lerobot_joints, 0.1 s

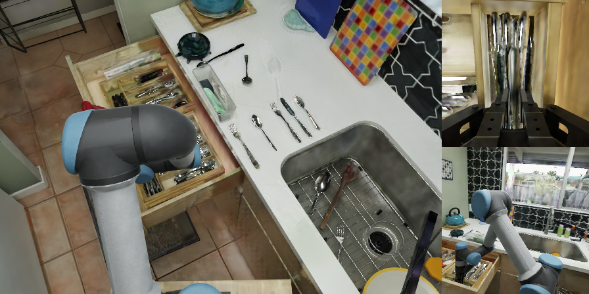R joints -172 -45 114 -157 -85 163, 512 227 -147, -4 8 -100, -42 90 9, 11. Camera -91 -41 1058, 51 -1 -86, -2 -100 0
{"j1.pos": -172.2, "j2.pos": -44.8, "j3.pos": 113.5, "j4.pos": -156.9, "j5.pos": -85.2, "j6.pos": 162.5, "grip.pos": 13}

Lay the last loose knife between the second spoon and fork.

{"j1.pos": -172.8, "j2.pos": -47.9, "j3.pos": 113.8, "j4.pos": -154.4, "j5.pos": -85.9, "j6.pos": 161.9, "grip.pos": 0}
